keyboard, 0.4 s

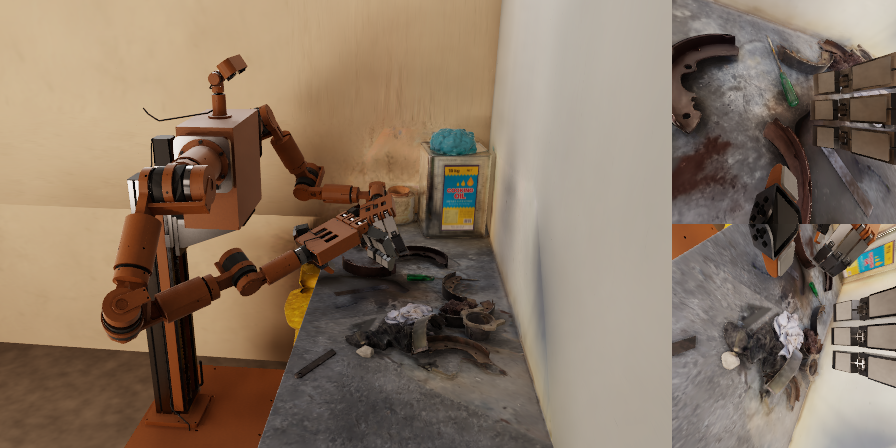R 25 661 1482, 11 96 26, -94 2 33, 83, tips -131 -41 141, -187 -136 129, -164 -166 127, -137 -191 114. L 145 790 1886, 29 94 17, 67 -8 -73, 55, tips -133 58 130, -148 120 128, -124 147 128, -99 172 116. Camera 871, 0 34 94, 100 0 0

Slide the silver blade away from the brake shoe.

R> d10 w20 k5 q4 j1 x1 L> a5 r1 w10 k2 q7 j1 x1
